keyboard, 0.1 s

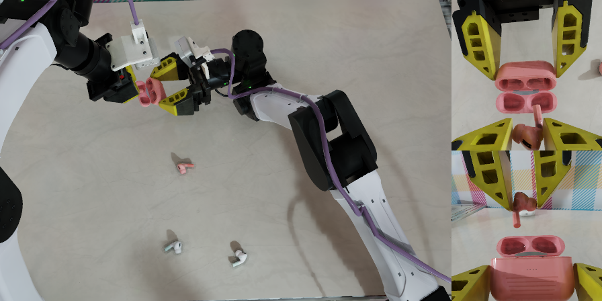R -136 698 449, -94 -4 -34, -34 5 94, 60. L -180 650 431, 40 90 17, 30 5 -95, 21. Camera 795, -1 91 42, 100 1 0

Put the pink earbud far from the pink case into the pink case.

R> x14 L> x2
